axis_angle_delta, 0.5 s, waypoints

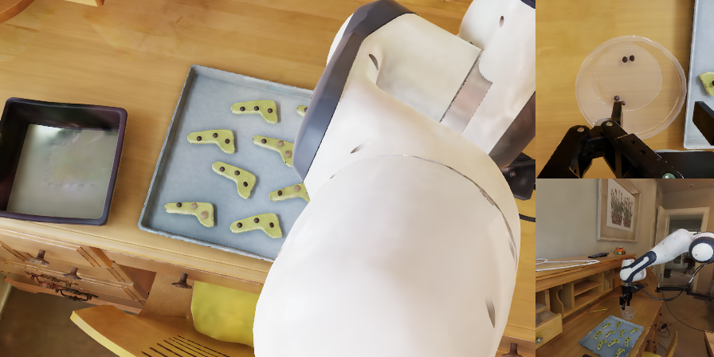R 665 -196 85, 0 2 -100, 18 98 2, 65. Camera 323 -14 843, 36 3 -93, 8 -100 0

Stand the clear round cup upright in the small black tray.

position: -1.1 -1.9 -1.3; rotation: -0.31 -0.03 0.95 3.0; gripper: 6.5
